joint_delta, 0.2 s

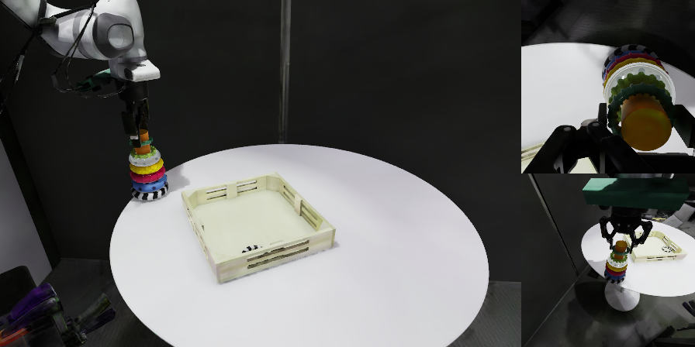R joints 42 25 -9 -105 7 129 72, 531 354 170, -3 1 -100, 67 74 -1, 65. Camera 183 -484 522, 60 64 -47, 73 -68 0

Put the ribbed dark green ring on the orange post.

R497516505496509536494478
